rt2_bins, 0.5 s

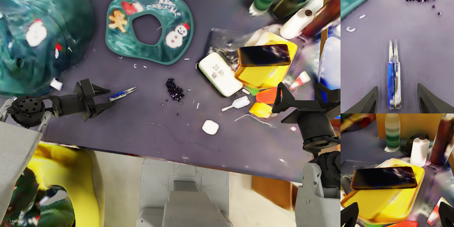R 444 -257 141, 93 -1 -36, 0 -100 0, 89. L 429 279 33, 31 -70 -65, -91 -42 1, 45. Camera 313 63 583, 12 3 -99, 2 -100 -3

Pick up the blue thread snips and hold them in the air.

0 128 128 128 128 128 128 2 130 127 117 128 128 128 128
